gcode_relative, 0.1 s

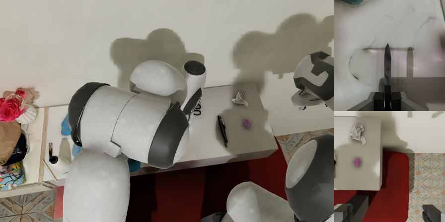R 331 -489 253, 0 0 -100, 1 -100 0, 78. L 485 -107 40, 0 1 -100, 98 -21 0, 8. Camera 27 43 947, 45 -6 -89, -14 -99 0

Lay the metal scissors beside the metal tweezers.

T1 G91 G1 X0.0 Y0.0 Z0.0 A0.0 B0.0 C0.0 S77.5
T2 G91 G1 X0.0 Y0.0 Z0.0 A0.0 B0.0 C0.0 S6.2
